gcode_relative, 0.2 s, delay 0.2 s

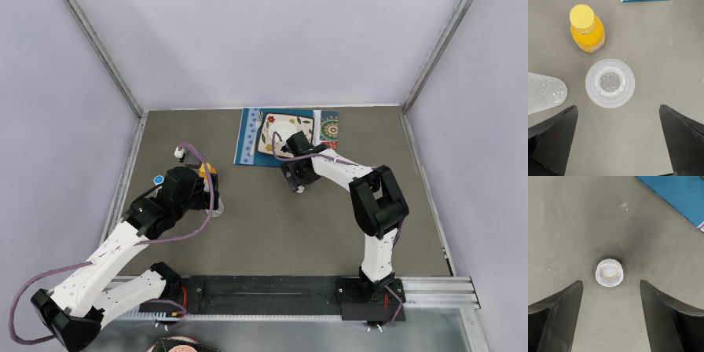R 355 -114 39, 30 16 -94, 48 -88 1, 60. L 242 191 208, 76 -14 -64, -14 -99 4, 86. Camera -141 -25 964, 50 4 -87, 1 -100 -4

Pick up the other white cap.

T1 G91 G1 X0.0 Y-0.2 Z-2.7 A0.0 B0.0 C0.0 S60.9
T2 G91 G1 X3.6 Y-26.7 Z18.9 A-15.2 B4.0 C-1.0 S69.9
